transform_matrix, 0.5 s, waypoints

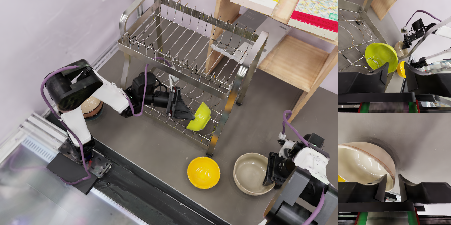R 256 -304 31, 6 22 -97, 32 -93 -19, 36. L 297 35 133, 43 -89 -14, -54 -37 76, 46. Camera -165 -161 984, 43 27 -86, 53 -85 0
right matrix: 0.945 0.321 0.059 0.256 0.302 -0.929 0.216 -0.304 0.124 -0.187 -0.975 0.031; gripper: 0.036
left matrix: 0.727 -0.539 0.426 0.297 0.248 -0.372 -0.894 0.035 0.641 0.756 -0.137 0.133; gripper: 0.046

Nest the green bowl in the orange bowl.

right matrix: 0.925 0.365 0.106 0.265 0.330 -0.911 0.249 -0.304 0.187 -0.195 -0.963 0.096
left matrix: 0.727 -0.531 0.437 0.305 0.254 -0.383 -0.888 0.019 0.638 0.756 -0.143 0.131; gripper: 0.041
